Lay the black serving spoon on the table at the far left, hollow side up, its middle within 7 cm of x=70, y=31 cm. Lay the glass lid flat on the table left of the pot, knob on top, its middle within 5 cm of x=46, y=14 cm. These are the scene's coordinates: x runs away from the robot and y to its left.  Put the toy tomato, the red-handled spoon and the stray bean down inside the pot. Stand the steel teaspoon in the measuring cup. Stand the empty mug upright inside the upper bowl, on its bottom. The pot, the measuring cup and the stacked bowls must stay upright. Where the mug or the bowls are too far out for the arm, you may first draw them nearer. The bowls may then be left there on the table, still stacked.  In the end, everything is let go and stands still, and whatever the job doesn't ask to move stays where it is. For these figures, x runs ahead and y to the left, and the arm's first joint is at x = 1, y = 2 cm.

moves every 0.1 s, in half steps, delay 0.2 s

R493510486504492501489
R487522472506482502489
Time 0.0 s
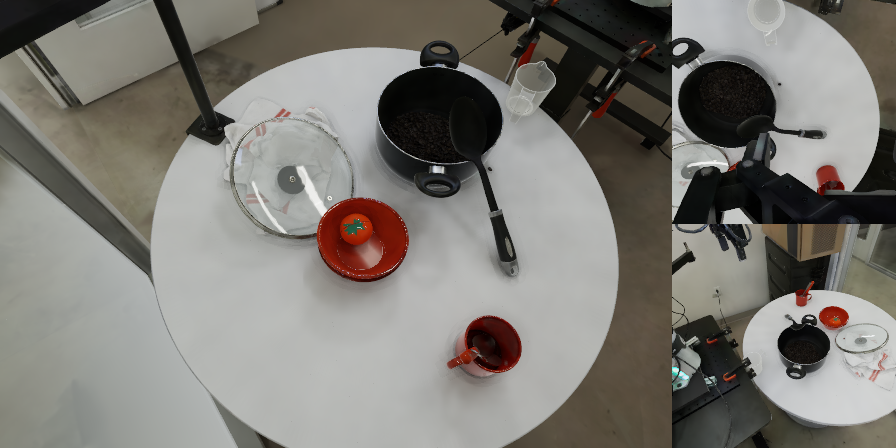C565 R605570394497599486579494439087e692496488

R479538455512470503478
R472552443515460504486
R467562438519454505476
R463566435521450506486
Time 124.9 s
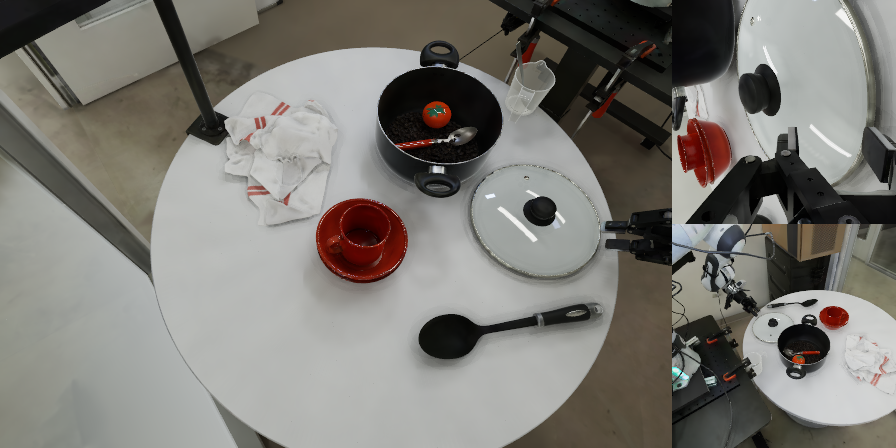C565 R621681329424557532551582474050e627553374

R529532532505508489500
R527528530505508489500
R519522522502506492500
R510512511502506494500
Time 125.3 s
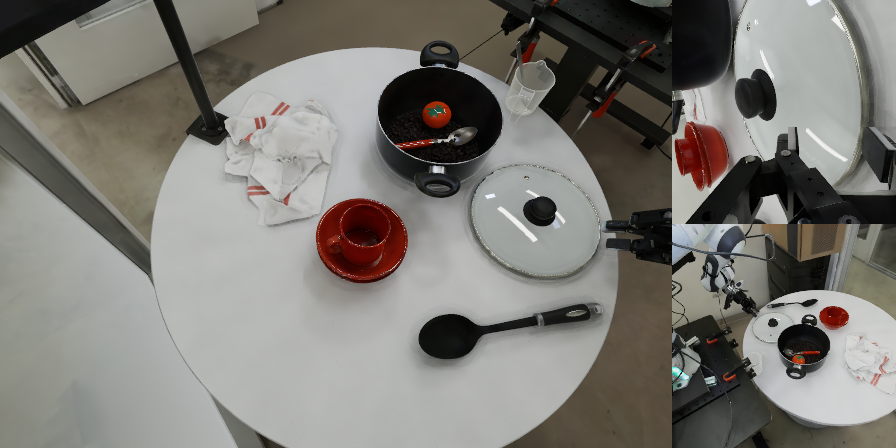C565 R624683331426558534552581474050e627554374

R503506503
hold
hold
hold
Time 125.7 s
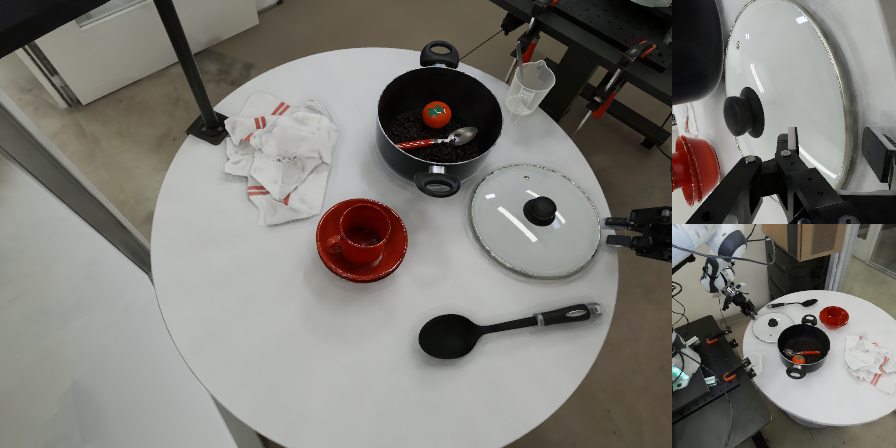C565 R625685333428560536554580474050e626556374

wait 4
R494474492
R485450486
R456422509496504499500
R425400534492512498500
R393390575488518497492
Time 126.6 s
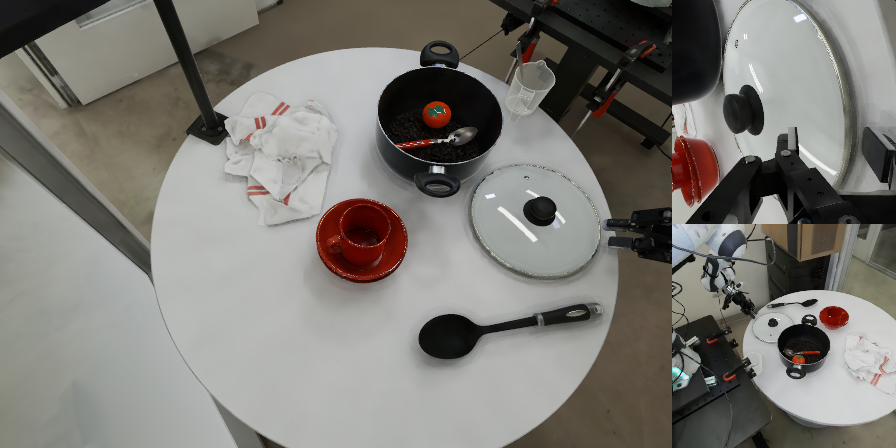C565 R625682331429561536554579472050e624553376

R375390608485522496492
R369396629482524497490
R370398640480524497495
R376398641480524499490
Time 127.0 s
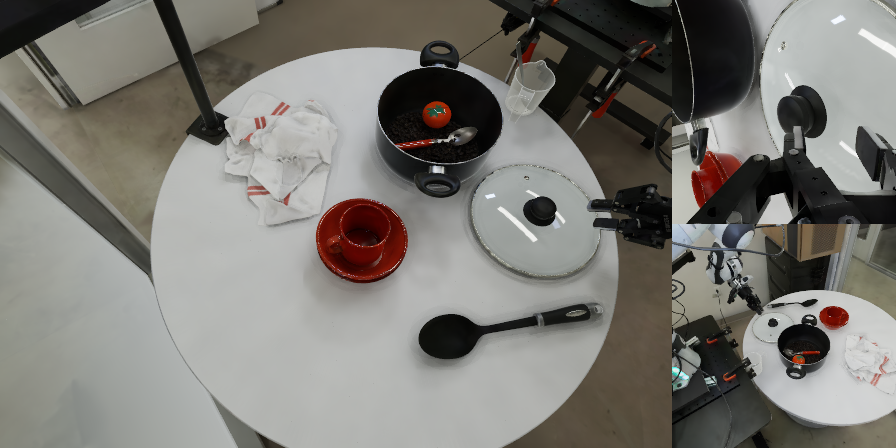C565 R608670340436565541552576461042e612540385

R383396639480524499495
R385396637480524499491
R386396634479524501495
R386396634479524501492
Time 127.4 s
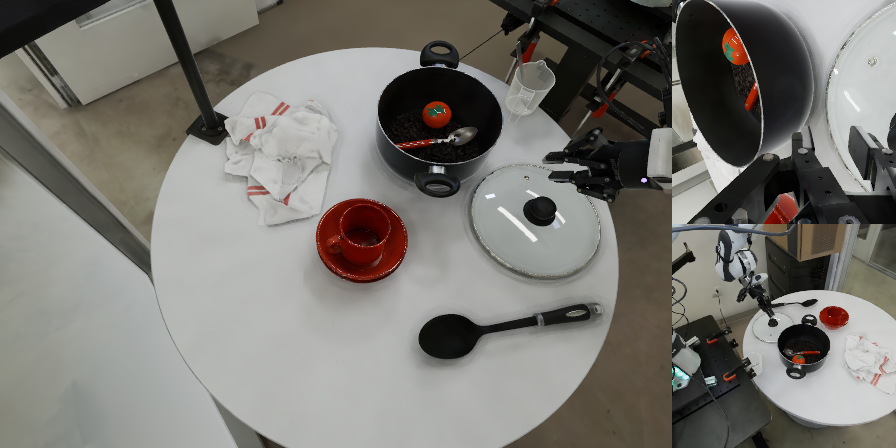C565 R589659358444571544547570447031e601522404

R386396634481524501500
R387396632484522500491
R387396632484522500495
R387396630485522500492
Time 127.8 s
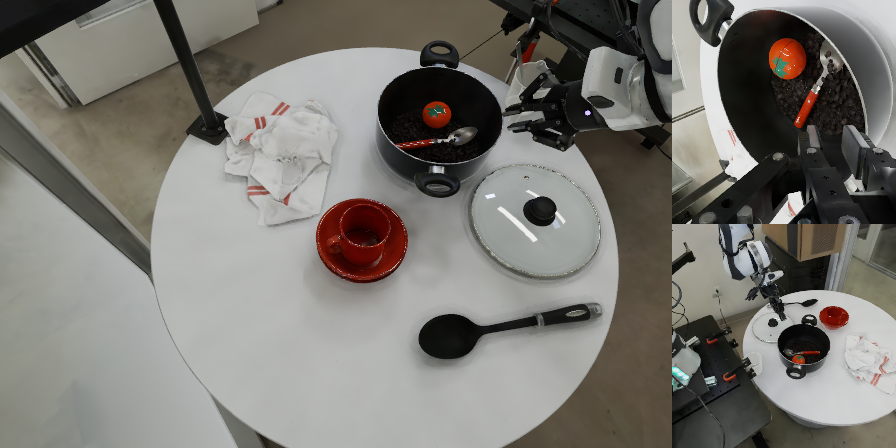C565 R571647375453577543539562432021e600507425

R390398628485522500495
R404406615488518499492
R418416600490514499500
R442432578494510500500
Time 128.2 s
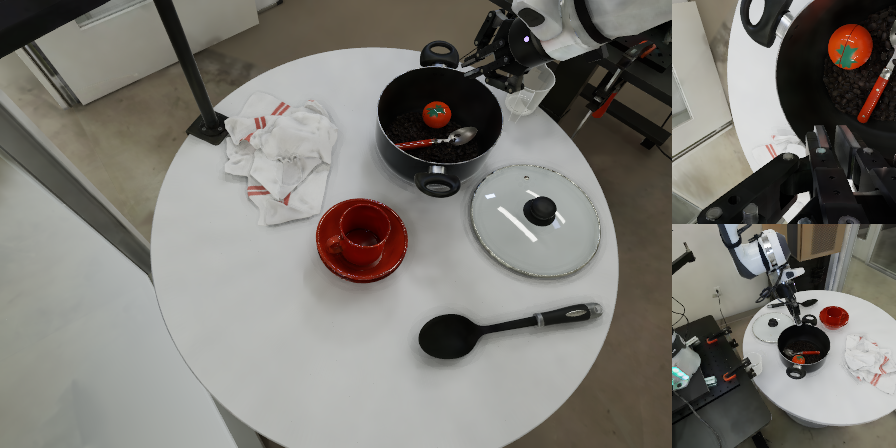C565 R552635392461582542530554421012e607495439

R462446558498506501500
R485464535
R499476520
R507484512
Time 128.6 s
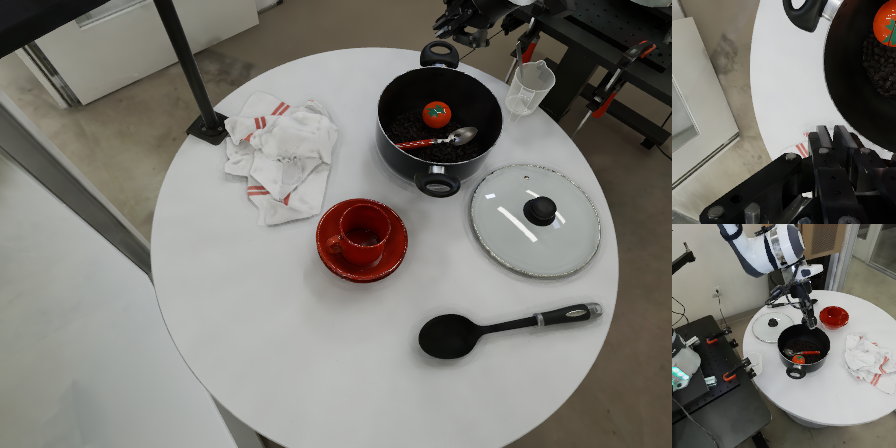C565 R543628401464584541524550417009e613490445

R508486510
R507486512
R503486511
R502488509
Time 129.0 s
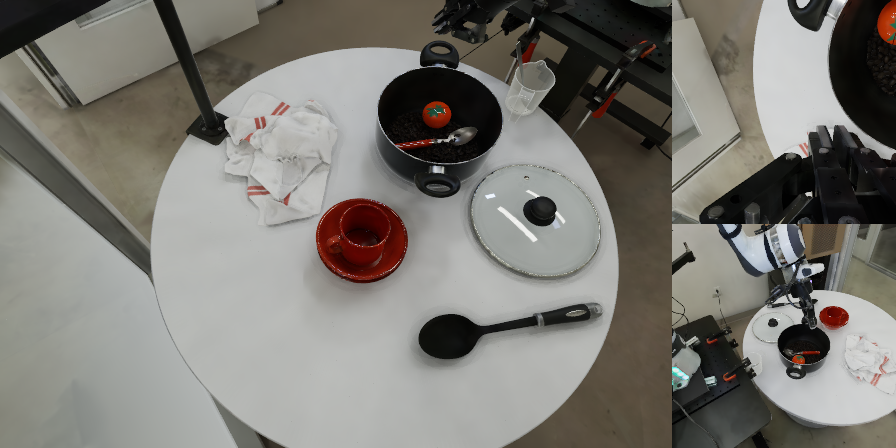C565 R543628402464584541525551418009e615489445

R500492506
hold
hold
hold
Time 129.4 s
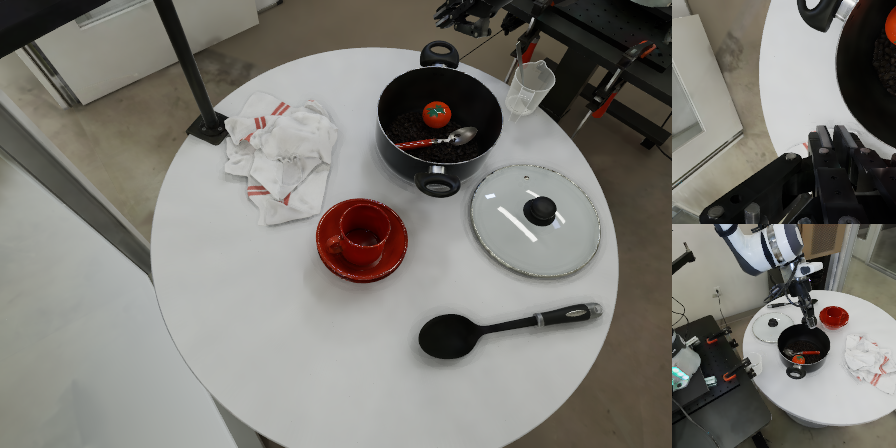C565 R544626403462583542525552419009e617488445

R499504498
R499504498
R499504498
R499504498
R499504498
R499504498
R499504498
R497506495499502498500e491504502
R493514494493508494500e482510504
R484524490487518488500e467518506
R472536489480528482500e450530508
R458552485474536474500e434542508
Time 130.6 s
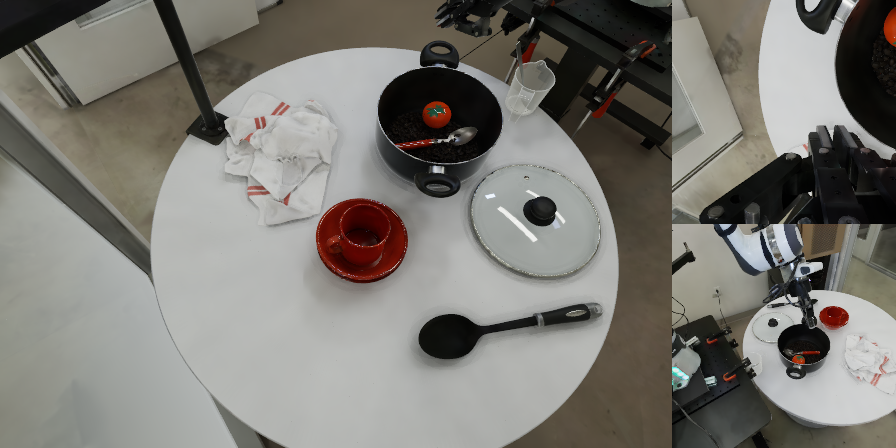C565 R544626403465585541524550416009e616488445

R445568481468544471500e418556503
R432582482464550470500e405570498
R419596487464554470500e398584494
R406608496466556472500e396594487
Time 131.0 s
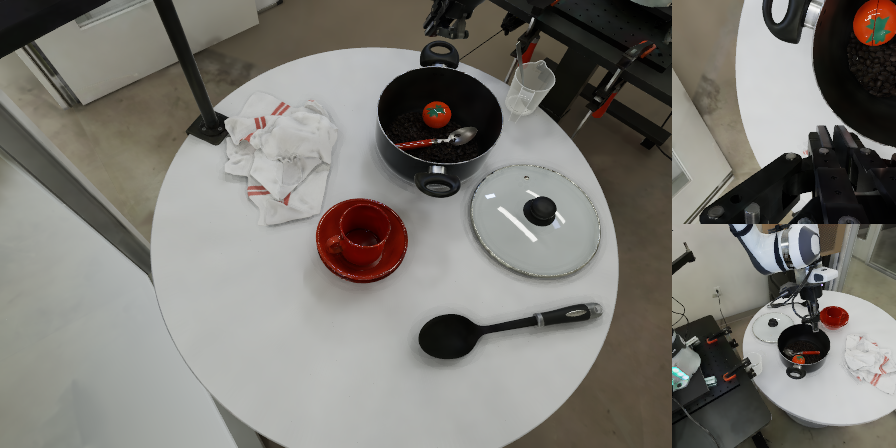C565 R538632402485594532510533406009e608493446

R393616507467558477500e397604481
R383622521472558482500e401610474
R375624535476556490500e410614466
R372620547481552495500e419614460
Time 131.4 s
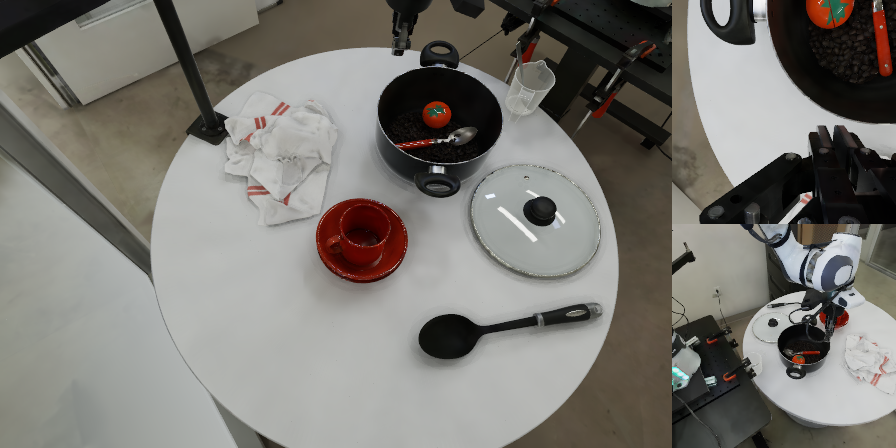C565 R524645404504599514483514402009e597504446

R372610555487546501500e431612457
R377598559492540506500e443606456
R388582557497534510500e453596457
R404568551499526510500e463584459
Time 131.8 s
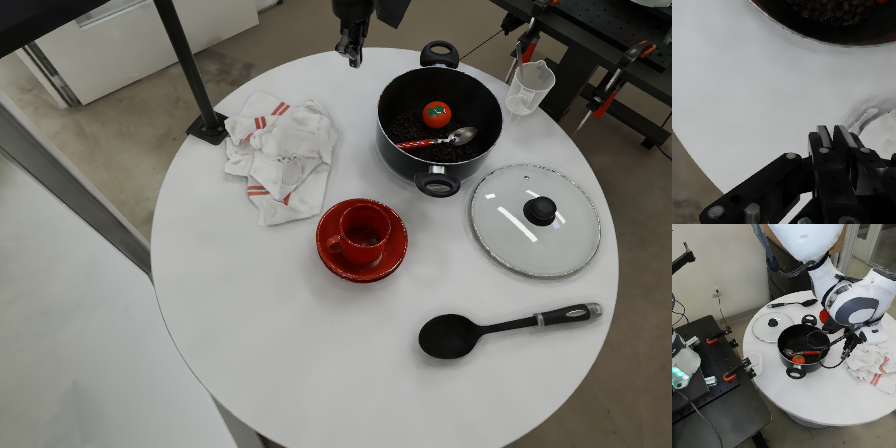C565 R506660414506600501457503410009e587517443

R423554540502518509500e473570462
R446540525505512505500e481552468
R471528509505504503500e488536474
R488520499
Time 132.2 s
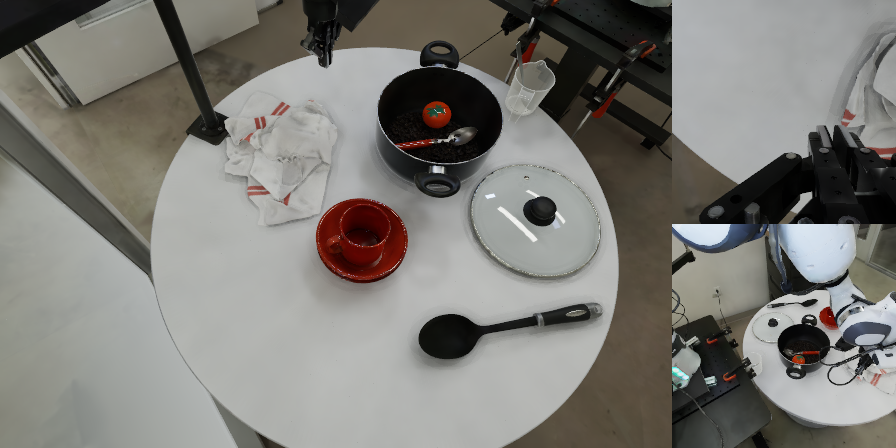C565 R493667422500600498445498416009e582526440

R497516495
R501514496
R502514499
R504514499
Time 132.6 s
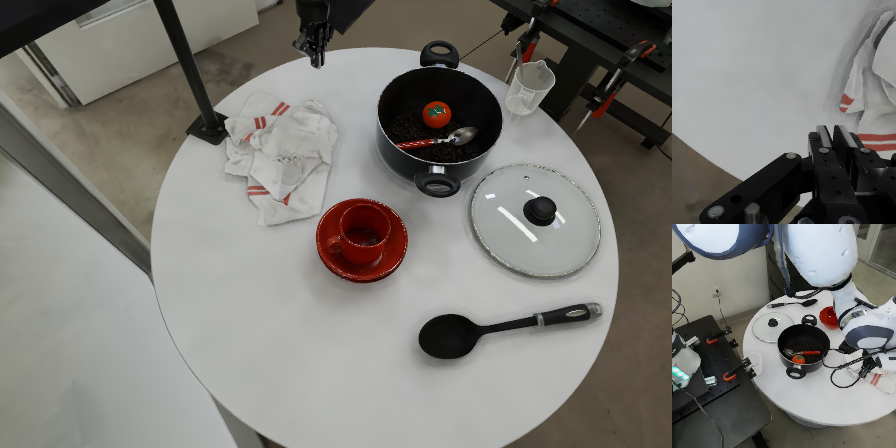C565 R491668422499600498445498417009e582529439

R504510499
R504504501
hold
R501496502
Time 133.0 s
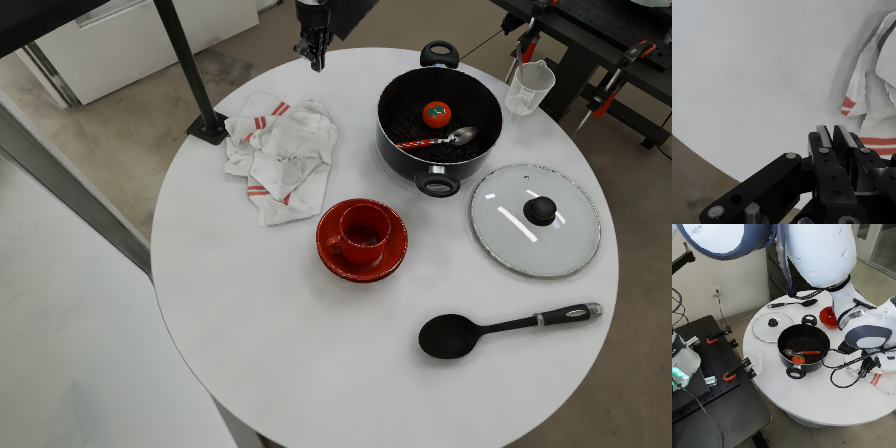C565 R491670421499600500446500416009e581530437

R503496503
R504498501
R504498501
hold
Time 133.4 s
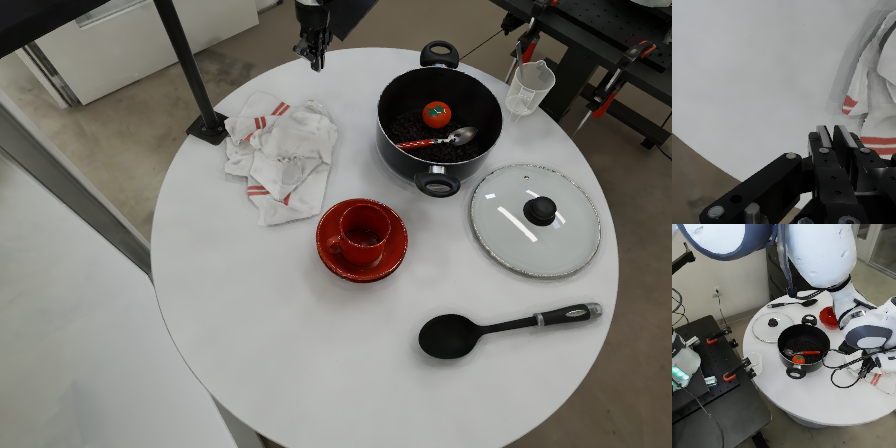C565 R491669422500600500446500416009e581530437

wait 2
R502522499
R503546497
R503576495
R500600494
R494602490
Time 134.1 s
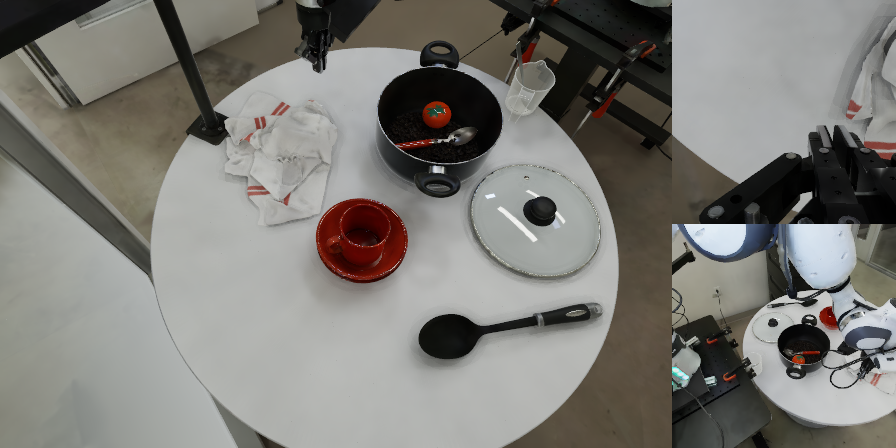C565 R493673422501600501446501416009e580533437

R488596489
R484576483
R481558477
R480536468
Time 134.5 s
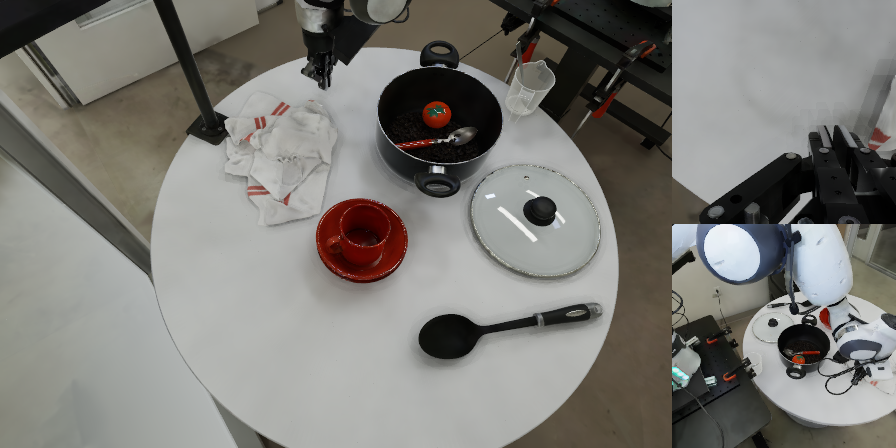C565 R494686422503600501446502416009e578541436

R481520462
R484510459
R486508457
R489508462
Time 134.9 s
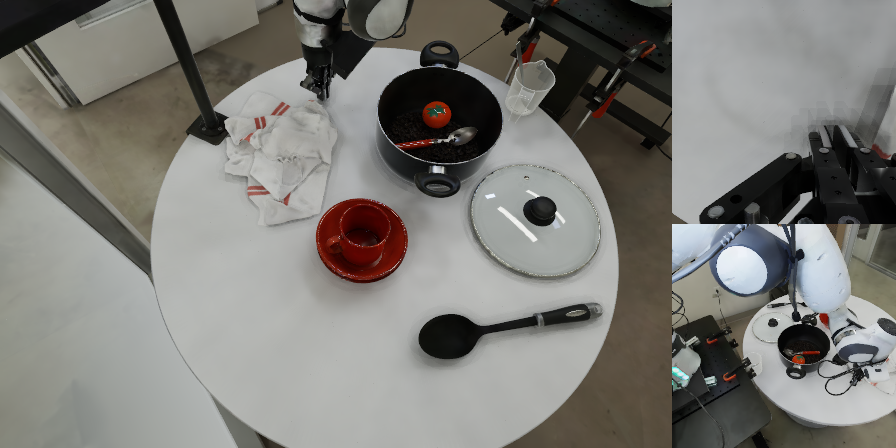C565 R493690419502600501446501416009e577546435

R493508465
R494510476
R496508484
R497500503
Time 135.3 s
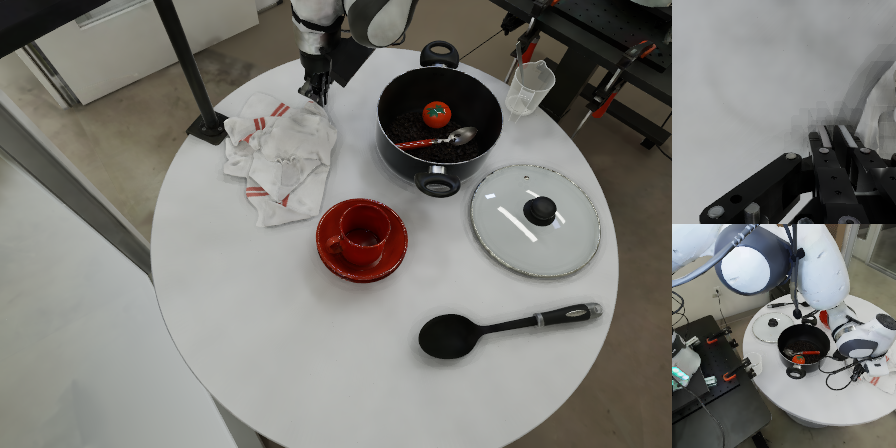C565 R492689414500600500446501416009e578547433

R499490520
R498458532
R500426541
R506390541498500499512
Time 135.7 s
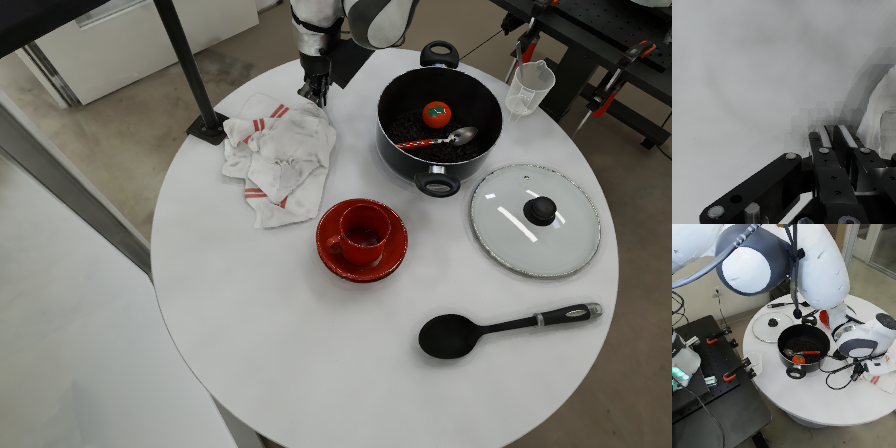C565 R491689415500600500445500416009e578545434

R515364539499498498512
R523356531499498498522
R528358526499496496513
R535386517499496496518
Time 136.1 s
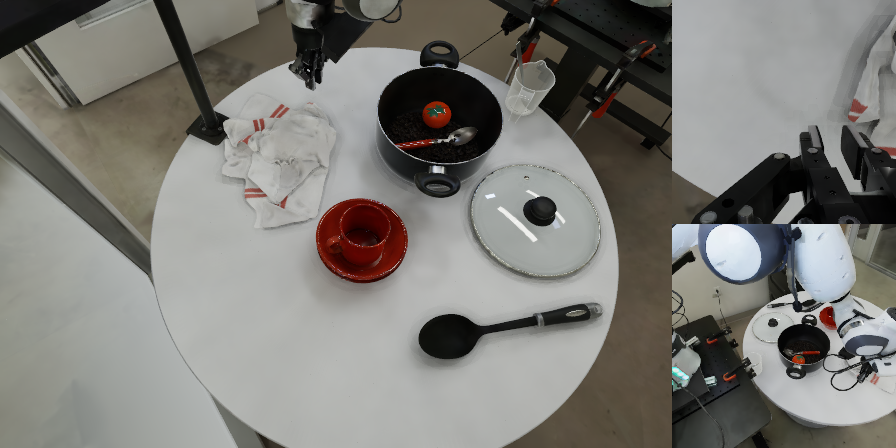C565 R488674421499600500444500417022e580536436

R534412513499496498508
R533450509499496498506
R530476506
R524492504
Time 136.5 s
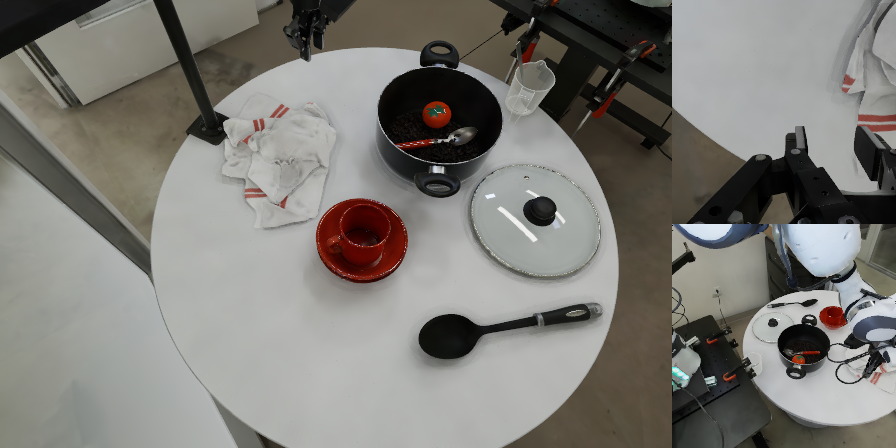C565 R489659423500600501443500418040e583525438

R520496503
R516494502
R512492501
R506492500
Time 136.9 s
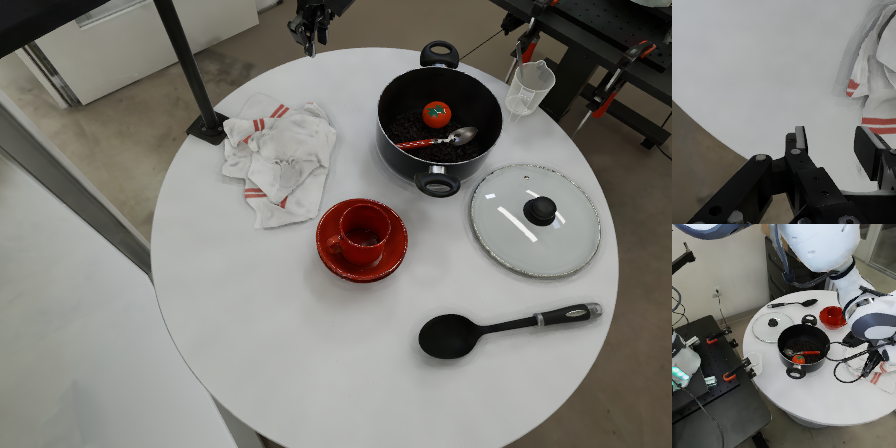C565 R491659424501600501444501417040e584523438

R501494496
R499498496
R497500497
R496504499
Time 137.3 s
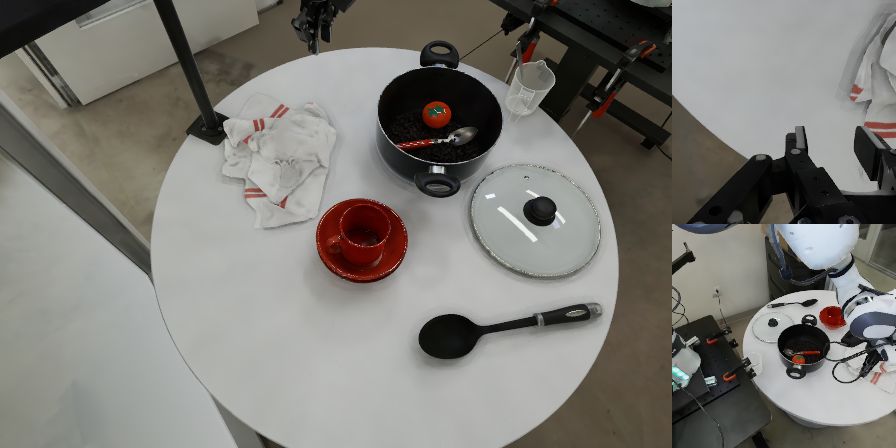C565 R493658424501600500445501416040e585521439

R496504499
R496504501
R496502499
R496502499
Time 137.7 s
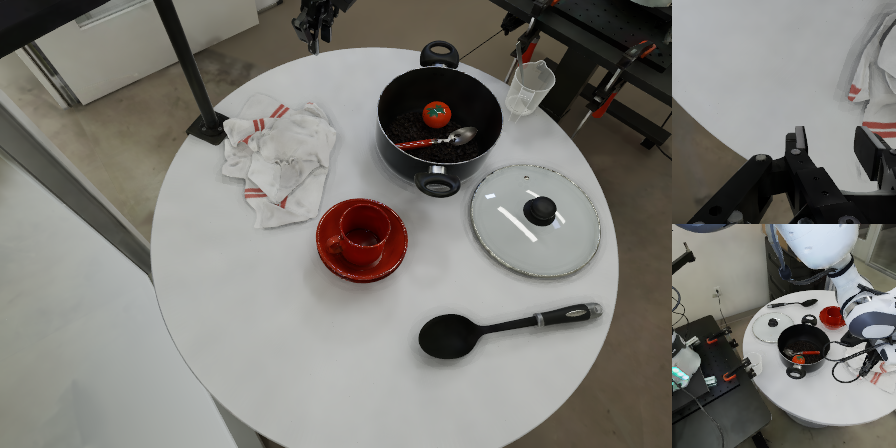C565 R492658424501600500445500416040e585521439

R496502499
R496502499
R498502499
R496502499
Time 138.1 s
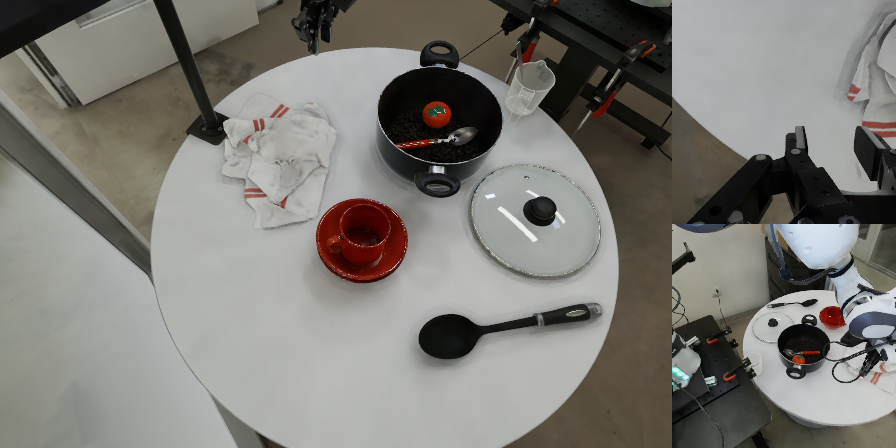C565 R492658424501600500445500416040e585521439

R496502499
R498502499
R496502499
R498502499
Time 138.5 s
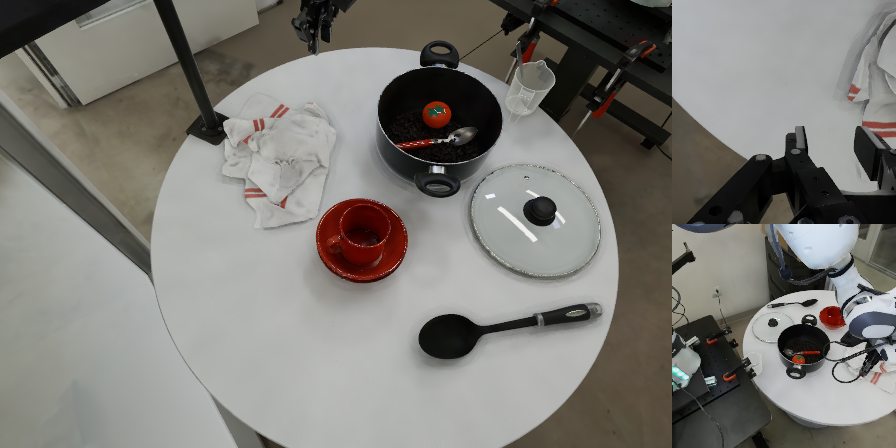C565 R492658424501600500445500416040e585521439

R496502499
R498502499
R498504499
R498504499
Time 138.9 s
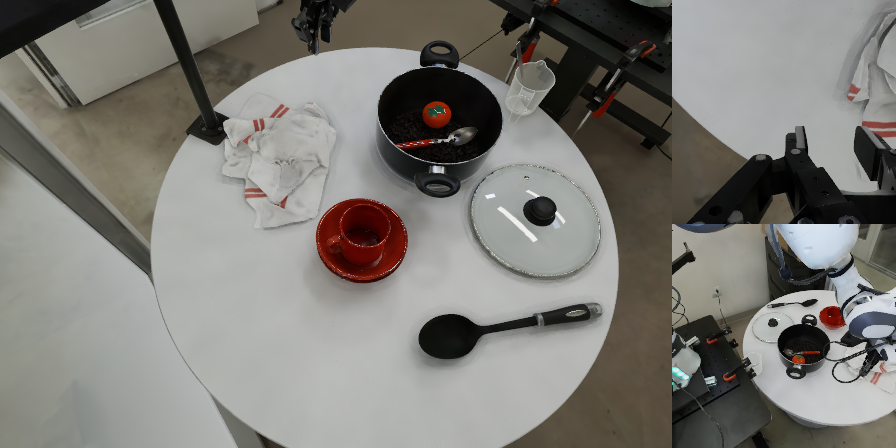C565 R492658424501600500445500416040e585521439

done
